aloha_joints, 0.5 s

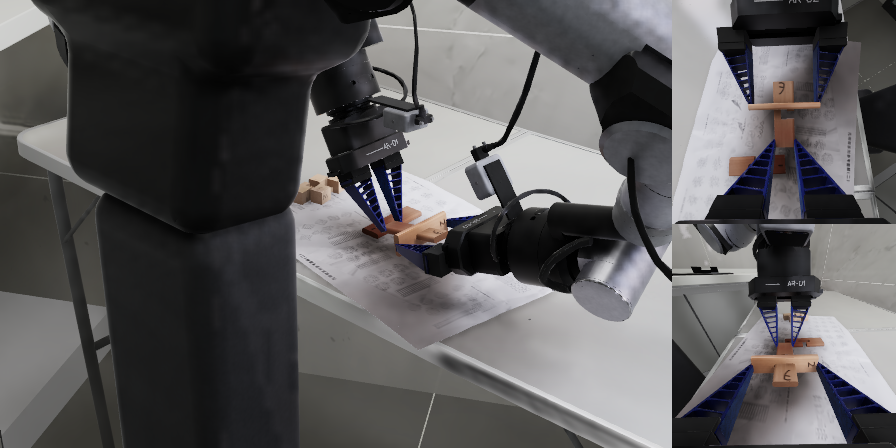R joints -44 -52 91 -69 -9 -54 -62, 271 -60 42, 5 98 -21, 100 -4 1, 90. L joints -25 28 -36 -107 52 78 134, 275 0 39, -3 -53 -85, -100 5 0, 28. Camera -636 -734 643, 66 60 -46, 67 -74 0
[-0.440, 0.497, -0.632, -1.875, 0.902, 1.359, 2.334, 0.27, -0.763, -0.901, 1.585, -1.201, -0.162, -0.938, -1.089, 0.87]

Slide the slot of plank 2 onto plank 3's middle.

[-0.439, 0.500, -0.657, -1.835, 0.900, 1.311, 2.350, 0.17, -0.752, -0.837, 1.584, -1.127, -0.163, -0.946, -1.097, 0.76]
